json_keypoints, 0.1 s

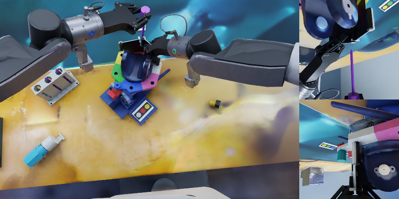R 508 -3 173, 49 54 -68, -65 75 13, 3. L 525 0 318, 45 -76 -46, 86 51 0, 23. Camera 151 -13 854, 25 3 -97, -9 -99 -6
{"right": {"points": [449.1, -68.1, 254.3, 515.8, -11.6, 171.3, 501.0, 5.6, 174.2]}, "left": {"points": [470.7, 92.1, 373.2, 543.2, 11.2, 317.9, 506.5, -10.5, 317.9]}}

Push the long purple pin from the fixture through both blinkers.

{"right": {"points": [449.1, -68.2, 254.5, 514.8, -10.6, 171.5, 501.8, 4.4, 174.1]}, "left": {"points": [475.3, 92.4, 366.8, 538.2, 4.7, 313.3, 520.9, -5.4, 313.4]}}
